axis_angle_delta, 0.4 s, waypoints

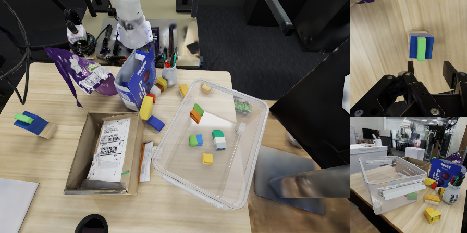R 529 -260 209, 0 0 -100, 95 -31 0, 46. Camera 753 194 554, -46 1 -89, 1 100 1

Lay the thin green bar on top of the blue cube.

done
